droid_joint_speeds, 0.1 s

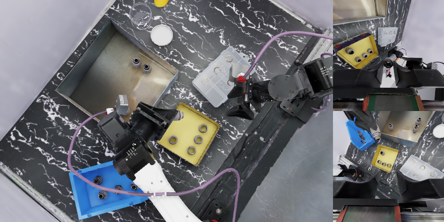R joints 54 62 58 -33 11 29, 203 -49 235, 62 53 -58, 45 -85 -28, 56. L joints -15 103 94 -58 46 -30, 323 80 226, 6 -77 -63, 5 -63 78, 32. Camera 274 166 1027, 8 -11 -99, -80 -59 0

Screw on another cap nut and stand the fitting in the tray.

[-0.31, 0.53, 0.32, -0.58, -0.23, -1.85, 0.39, -0.09, 0.41, 0.30, 0.58, -0.70, 0.74, 1.00]
